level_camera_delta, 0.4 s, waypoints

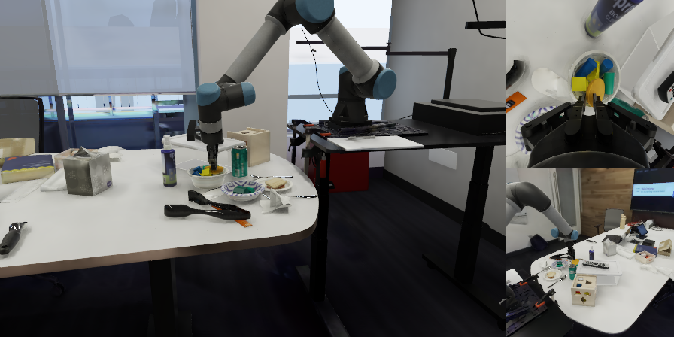R -142 379 1330, 0 92 38, -1 -38 92, 14. Camera 478, 0 29 96, 100 1 0

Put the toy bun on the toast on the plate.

R548469487518499501486
